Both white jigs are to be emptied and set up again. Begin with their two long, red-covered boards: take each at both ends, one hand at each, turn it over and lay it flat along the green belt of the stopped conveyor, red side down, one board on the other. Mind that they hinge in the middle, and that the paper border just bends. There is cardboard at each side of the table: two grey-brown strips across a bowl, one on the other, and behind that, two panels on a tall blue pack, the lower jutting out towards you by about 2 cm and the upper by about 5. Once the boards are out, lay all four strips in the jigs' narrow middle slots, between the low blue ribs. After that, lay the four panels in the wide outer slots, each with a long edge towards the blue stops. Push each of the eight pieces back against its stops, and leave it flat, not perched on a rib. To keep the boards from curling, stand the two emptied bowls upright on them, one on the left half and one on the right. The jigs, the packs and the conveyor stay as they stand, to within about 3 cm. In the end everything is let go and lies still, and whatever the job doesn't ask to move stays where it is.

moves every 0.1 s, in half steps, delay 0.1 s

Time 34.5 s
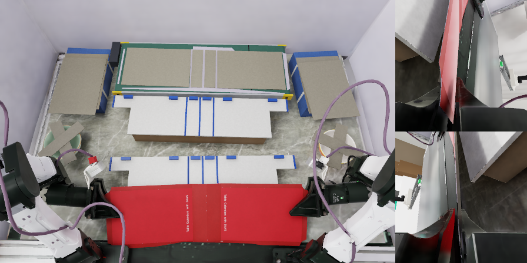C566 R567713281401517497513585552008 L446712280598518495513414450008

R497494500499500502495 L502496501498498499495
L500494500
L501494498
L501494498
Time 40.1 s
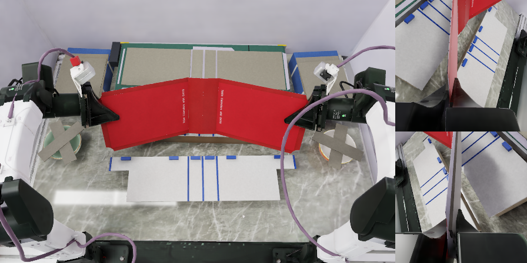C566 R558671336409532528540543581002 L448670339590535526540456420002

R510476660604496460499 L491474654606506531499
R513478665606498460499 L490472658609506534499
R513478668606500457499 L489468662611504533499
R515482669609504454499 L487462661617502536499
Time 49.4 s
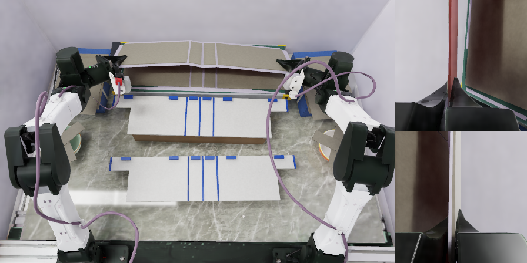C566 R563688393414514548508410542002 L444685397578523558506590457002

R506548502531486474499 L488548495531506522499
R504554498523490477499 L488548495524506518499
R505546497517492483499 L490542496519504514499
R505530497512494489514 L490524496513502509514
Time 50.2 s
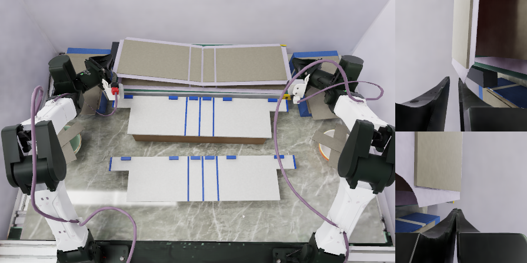C566 R580694399427526563491404528003 L430691400567525570494596472014

R381502457497450519500 L591514468498534490494
R396498458497454519500 L586514469497532492500
R429490460499460520500 L563510470497528492500
R461482463501468520500 L535504478497522492500
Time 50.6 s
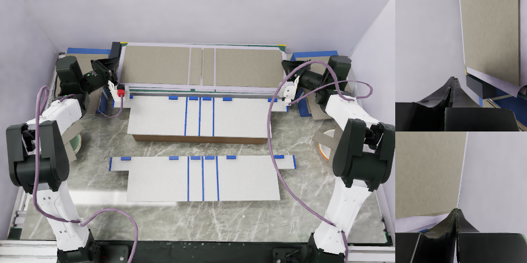C566 R570697398423527557488405529003 L437692399570525567492596473002

R475478468501476517515 L517500483498516493514
R477480469501480514515 L511500488497510495514
R481484470495494506512 L506504490492502501513
R484488470490508496500 L502508491485494508500
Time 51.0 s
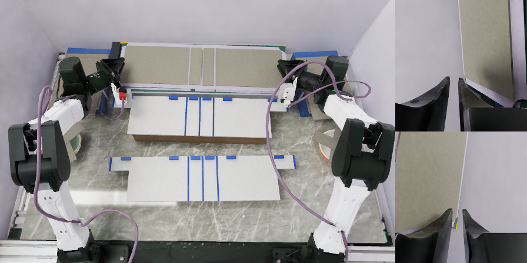C566 R567697397419525553489405528017 L441692397575523562492596473016

R486490467484520488508 L501512493480488514508
R489480470483528483507 L500508494479484518506
R483468474485532481516 L501494496482482521515
R484474476485534481511 L501476498485480524511
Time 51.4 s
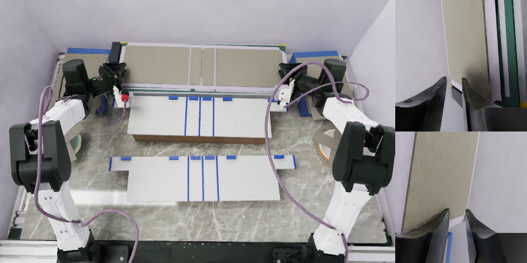C566 R568699395428535560485408536026 L441699395572533561489592463025

R488486477485528487518 L496464502487480521519
R494492479487522491511 L493472499487482518511
R496492480491512498516 L490474499491486513517
R494488479493506502509 L490480496494488510510
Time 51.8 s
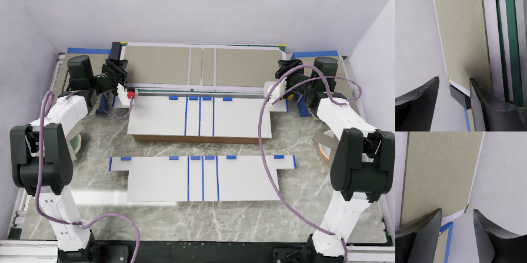C566 R567698394441546567481412543047 L442698395567541562484589458045

R490486478495502506506 L490480496493490508508
R486492477495498506500 L490486496495492506500
R483492477495496509500 L490486496493492505500
R483492480496496507500 L491488495495492503500
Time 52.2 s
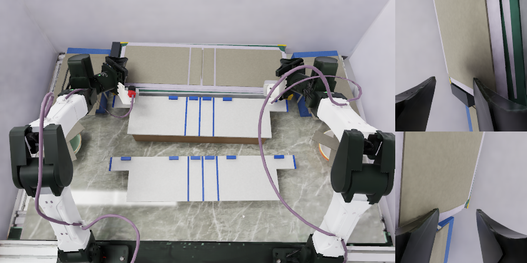C566 R569698393444547568481413545053 L442697396565543563483588457054

R486492483498496506500 L493488496497494503500
R489492485500494506500 L497488497
R504492471502494504500 L486488483
R517492459503494503500 L474488469
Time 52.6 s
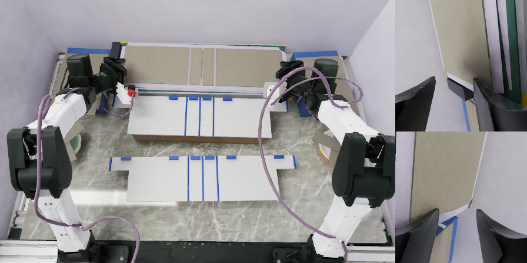C566 R568697390444548567483413547053 L440697394561547563482586453054

R530492447503496503500 L461488453
R540492445504496501500 L455488448505504497500
R549492447506496500500 L450488448507504495500
R549492450508496499500 L458490448507506495500
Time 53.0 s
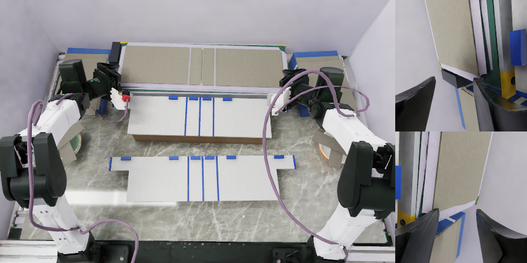C566 R570698381443549566485415550053 L434697388559549564483585450054

R545486452505500504500 L465492446502502489500
R544482453502504510500 L468490446499500486500
R549466455499508510500 L459474446493494483500
R555458452495510512500 L451460447489490482500
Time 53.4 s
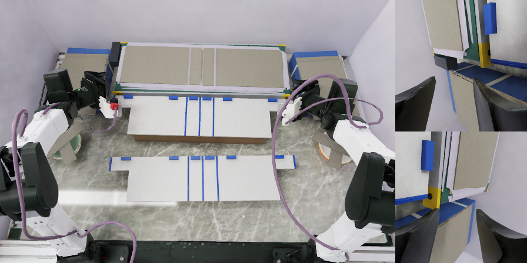C566 R577698373444549567488415552053 L427696380557550565486584448054

R571458455484518510500 L438460449476480485500
R582464457471524506500 L431472448463472484500
R589484458456532504500 L429492451453466483500
R597490462451538502500 L424504453448460487500
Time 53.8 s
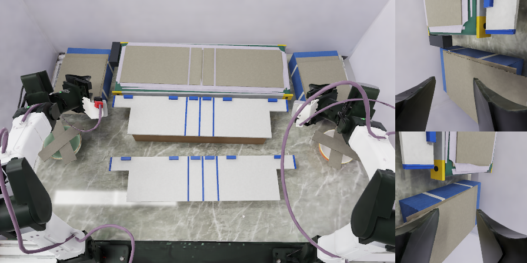C566 R587693365449553568497420560053 L416690373552554566497578438054

R599500456447542497500 L425518446444454488500
R600512443442544497500 L426522441443452490500
R596520432439544494500 L429524435444450491500
R594524425436544495500 L429524433446450492500
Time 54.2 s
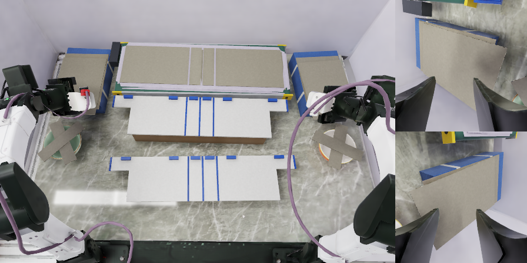C566 R599690359462569562509436576053 L405690365540569561515560422054

R591534417433544495500 L430528425444448494500
R587540409430544495500 L434530421443448495500
R582538399430542492500 L437530416443448495500
R579532391430540489500 L439534412442448497500
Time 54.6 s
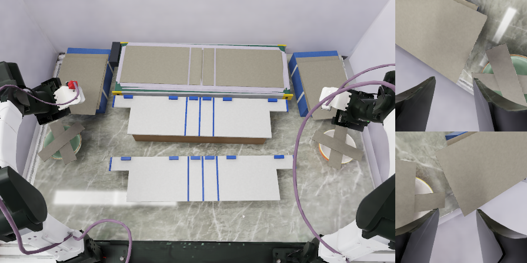C566 R610692347475585546525460588053 L396689355526582550535541415054

R576534386430538489500 L443540408439446497500
R574536381428538488500 L444544403438446499500
R561560397438530489500 L448550399439446500500
R548578412450524491500 L449552397439446503500
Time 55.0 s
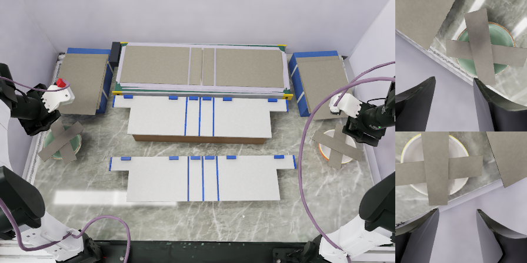C566 R619695332486597521540486590053 L387690342514593533555520419054

R533564444467514492500 L460572409449454504500
R523552464479508497500 L466588426458462503500
R522530487489504498500 L480580453472476502500
R520522496493502499500 L487562475483486498500
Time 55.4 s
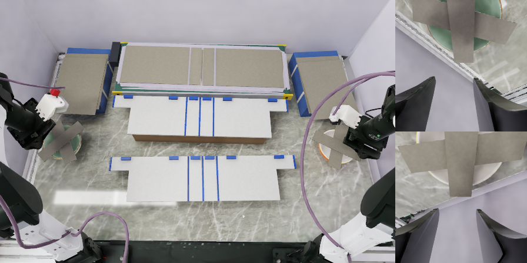C566 R622701323491599507546498589053 L382696329506599513571505429054

R518522497494502500500 L489542501493492499500
R515522498494502500500 L491534508497494497500
R514520499 L492534509
R510512501 L494534510
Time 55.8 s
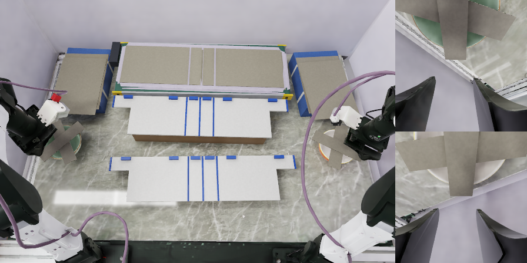C566 R623703323491599505548500588053 L381698326504600508573502432054

R505504504 L495530509
R502498504 L498520506
R500496503 L500508503
R500496503
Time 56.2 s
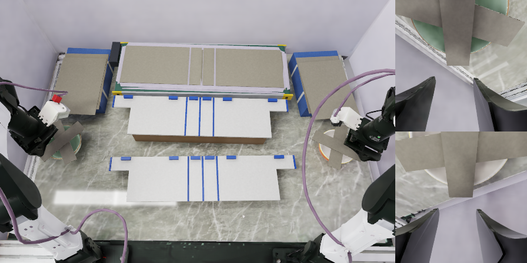C566 R624704323491600504548501588053 L380702327505600507574501433054

hold
L504500498
R500496503 L504500498
L504500498
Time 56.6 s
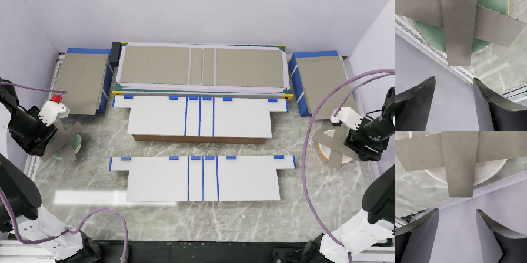C566 R624704323491600504548501588053 L380702327505600507574501433054

hold
hold
hold
hold
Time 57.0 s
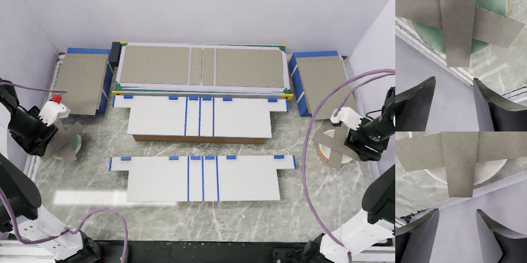C566 R624704323491600504548501588053 L380703327506600507574500433054

L500520494
L499544489
L496560489
L493558499
L488538514509502505500
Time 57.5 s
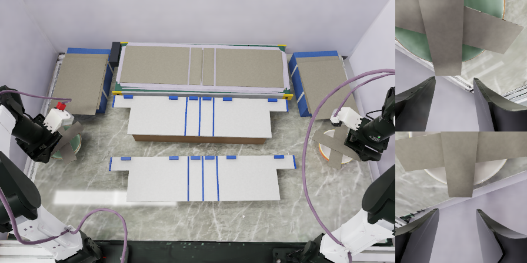C566 R624704323491600504548501588053 L382710323508600503575496434054

L489528519509504505500
L490514518509504505500
L491508513505504504500
L494506510
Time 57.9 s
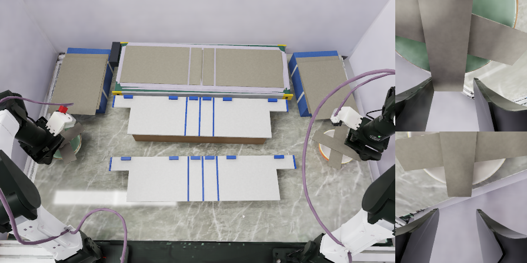C566 R624704323491600504548500588053 L381714324507600506575499434054

L495502509
L493502508
L493502508
L495502506502502501487
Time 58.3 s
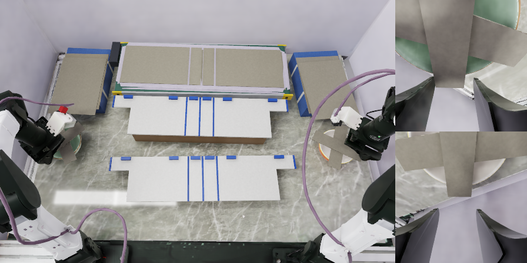C566 R624704323491600504548500588053 L381714324507600507575499434054

L495500506502502501487
L496496505503502503491
L496496505
L497496503
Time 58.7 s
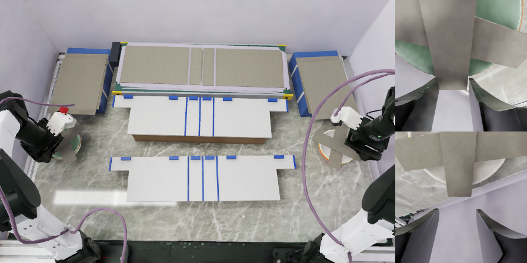C566 R624704323491600504548500588053 L380715325506600507574500433042

L499496502
L498490499500498500489
L497484497500500500489
L498456493500498500491
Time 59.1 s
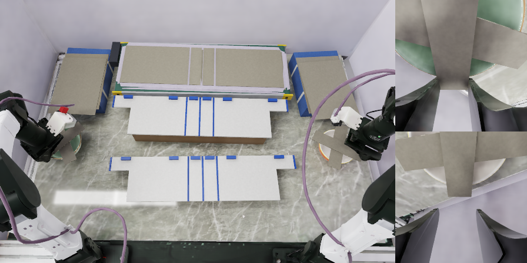C566 R624704323491600504548500588053 L380715325506600507574500433039

L501432487500498500493
L552410492499490502493
L600396497497482500493
L650402501497474500490
